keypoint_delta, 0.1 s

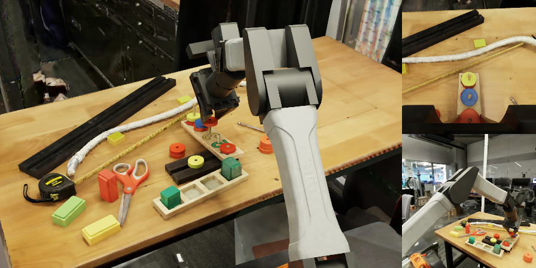R 21 599 938, -33 75 57, 88 3 47, 33. Camera 669, 0 57 83, 100 0 0

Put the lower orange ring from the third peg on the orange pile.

R504448496504487520495483515
